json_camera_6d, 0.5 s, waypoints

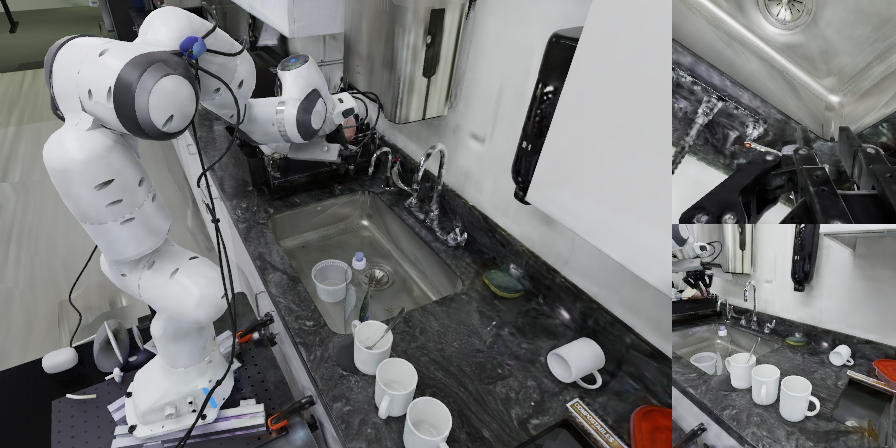R 26 -145 1142, 34 54 77, -87 -14 48, 21. Camera 949, 1 -79 -61
{"arm": {"position": [0.026, -0.145, 1.142], "rotation": [-0.368, 0.829, -0.421, -0.866, -0.141, 0.479], "gripper": 0.021}}

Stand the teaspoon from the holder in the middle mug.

{"arm": {"position": [-0.158, -0.242, 1.244], "rotation": [0.214, 0.866, -0.451, -0.969, 0.246, 0.013], "gripper": 0.022}}
